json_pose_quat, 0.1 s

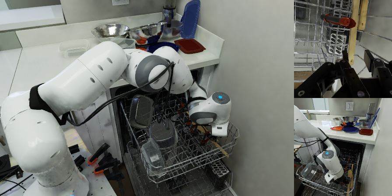R 729 -116 -274, 27 0 -96, 96 -7 27, 33. Camera 50 -420 547, 45 63 -64, 81 -59 -1
{"arm": {"position": [0.729, -0.116, -0.274], "rotation": [0.093, 0.725, 0.675, 0.101], "gripper": 0.033}}

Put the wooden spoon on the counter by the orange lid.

{"arm": {"position": [0.731, -0.116, -0.283], "rotation": [0.092, 0.725, 0.675, 0.101]}}
